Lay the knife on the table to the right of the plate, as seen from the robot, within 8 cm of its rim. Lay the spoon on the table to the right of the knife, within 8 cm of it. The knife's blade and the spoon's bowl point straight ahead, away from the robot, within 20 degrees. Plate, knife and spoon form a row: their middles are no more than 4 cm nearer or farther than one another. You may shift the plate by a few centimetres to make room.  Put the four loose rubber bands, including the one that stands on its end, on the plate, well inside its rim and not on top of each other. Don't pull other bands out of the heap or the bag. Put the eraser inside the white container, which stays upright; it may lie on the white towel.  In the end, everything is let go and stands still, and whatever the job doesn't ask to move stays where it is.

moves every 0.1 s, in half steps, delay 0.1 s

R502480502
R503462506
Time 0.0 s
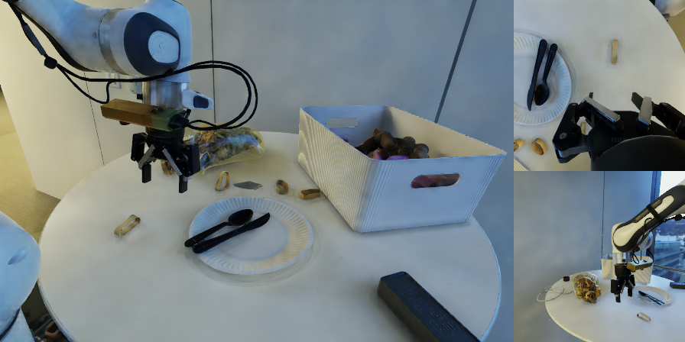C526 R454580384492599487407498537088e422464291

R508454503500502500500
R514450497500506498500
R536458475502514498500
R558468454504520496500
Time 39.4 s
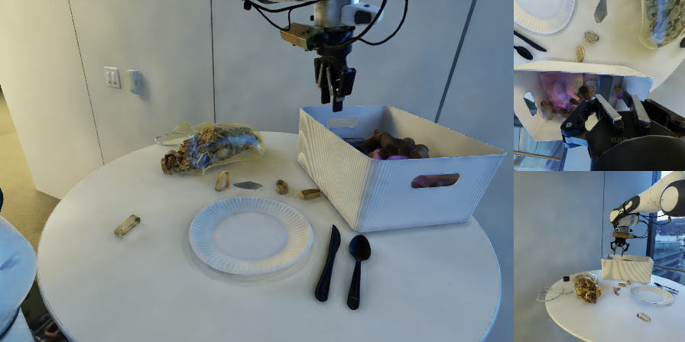C526 R545541423513598513470491595050e448474331

R405492453490478505500
R401498451490478505500
R395500450490476505500
R409500454492480503500
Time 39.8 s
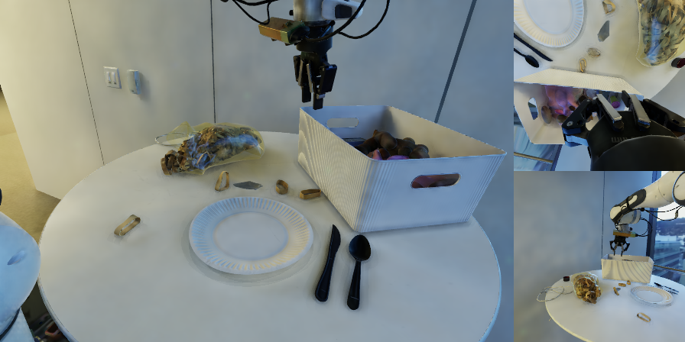C526 R532540419511599512463493593048e443470324

R407498454492478503500
R407498452492478503500
R401498453490476503500
R416498456492480503500
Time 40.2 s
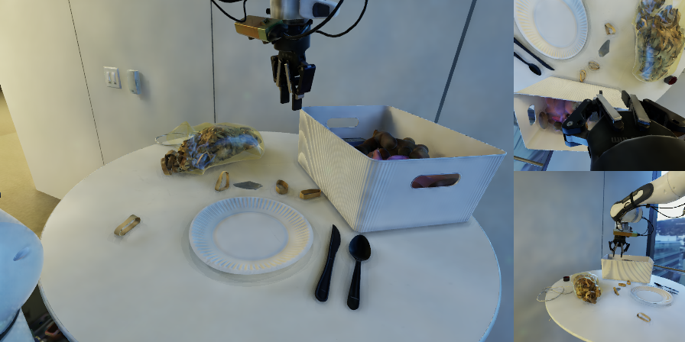C526 R519540416508599511455494589048e439467316

R413498454492480503500
R411498452492478501500
R403500451490476501500
R418498455490480501500
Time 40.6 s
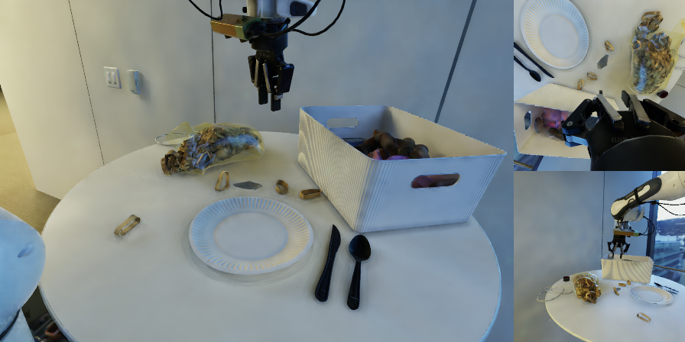C526 R507540413506599510448495585048e435465308

R419506455492480501500
R419514453492480503500
R417530453490478503500
R417544453490476501500
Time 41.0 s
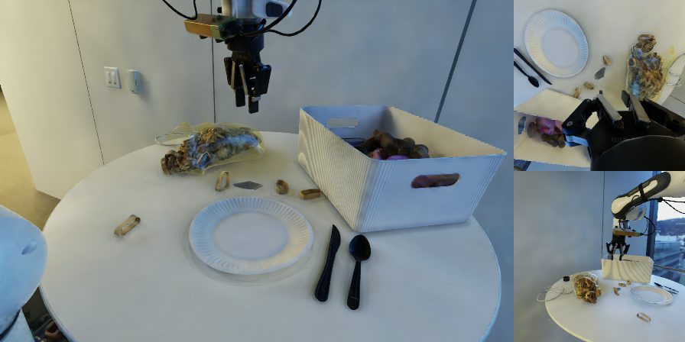C526 R494542410504600508441496581048e432464302

R430560458490476501500
R445572465492476501500
R468584475496476498500
R484592481496476498500
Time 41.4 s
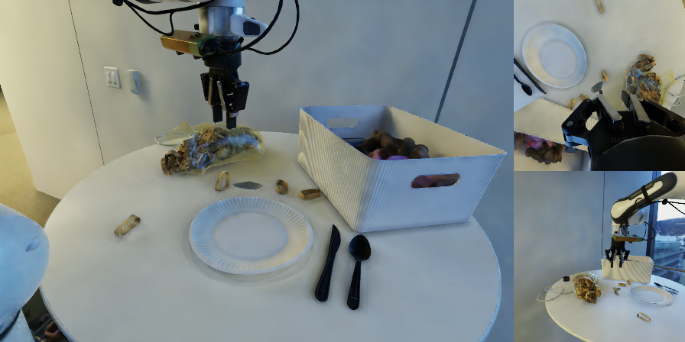C526 R483551406501600504434498575048e430464298

R493594485496476498500
R499576488496478498500
R503578494496480498500
R508578499496484498500
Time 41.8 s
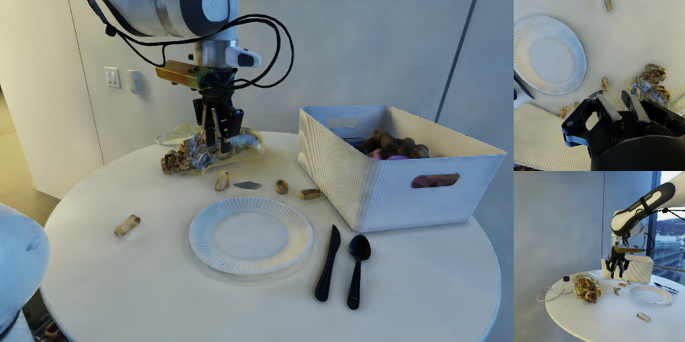C526 R480564404500600502428499569048e430464299

R510576501496486500500
R512570501496486500500
R512558503498488500500
R510546503500490500500
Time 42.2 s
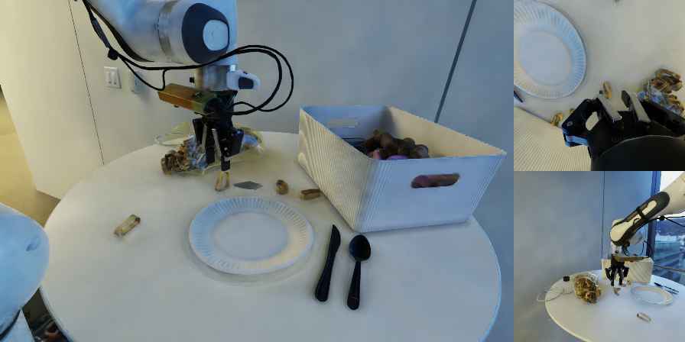C526 R480575403500600501424500565048e431464303

R508536503500492500500
R506530503
R506526503
R506524503
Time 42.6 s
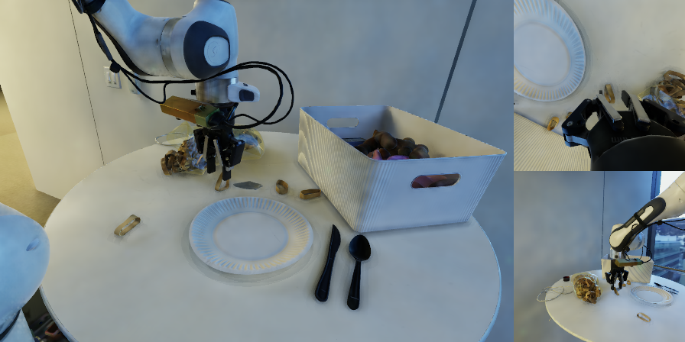C526 R480580403501600500423500564048e432464306

R506524503
R506524503
R506522503
R506516503
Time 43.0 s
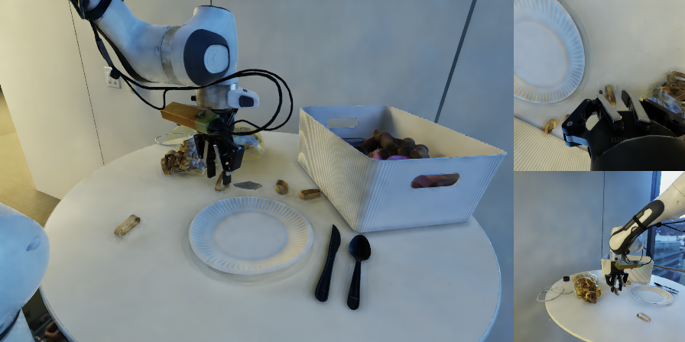C526 R480583403501600500423501564048e433465307

R506510503
R507506505
R507504505
R504504504
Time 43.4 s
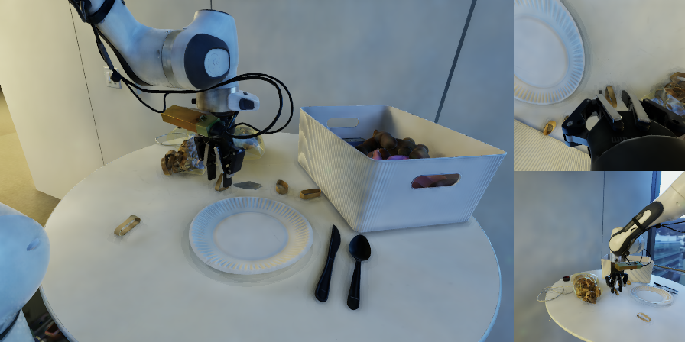C526 R481584403501600500423501563048e433465308

R502502504
R502500504
R500500504
R502498504
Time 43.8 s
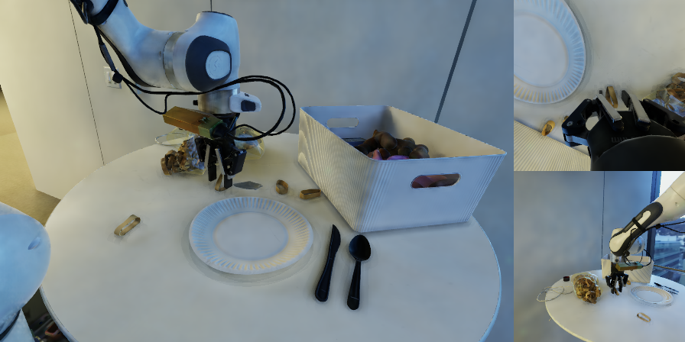C526 R481585403500600500422500562048e433465308

R502498504
R502498504
hold
hold
hold
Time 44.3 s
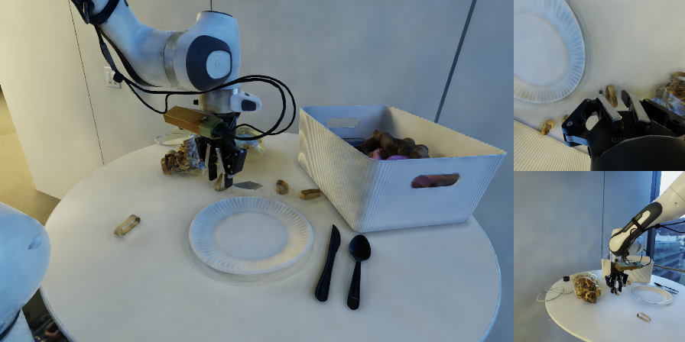C526 R481585404500600501422500562048e433465308

hold
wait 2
R500498498500502500460
R500498498500502500460
R500498498500502500460
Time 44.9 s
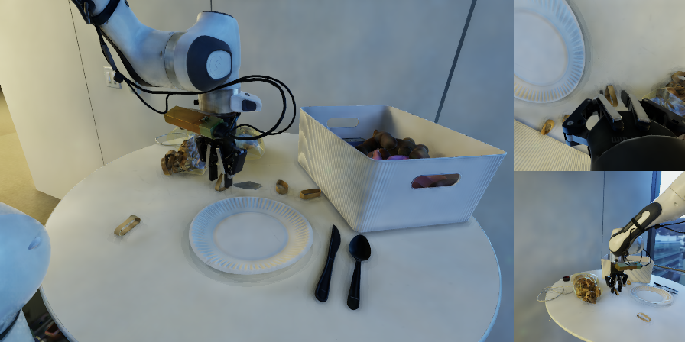C526 R481585404500600501422500562041e433465309

R500498498500500500464
R500498498500500500474
R500498498500500500483
R500496498500500500489
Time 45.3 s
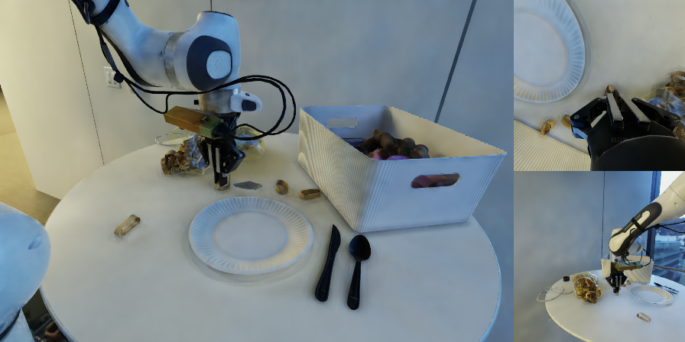C526 R481585404500600501422500562012e433465309

R500496498500500500489
R500496498500500500489
R498496498
R498490496
R498484496
R498466496
R497448492
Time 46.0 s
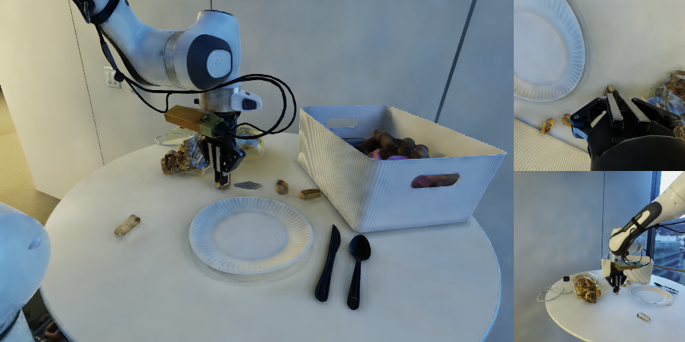C526 R482584404501600501422500562012e433465309

R500440480498502500490
R503438466
R510450439498504500490
R520462416
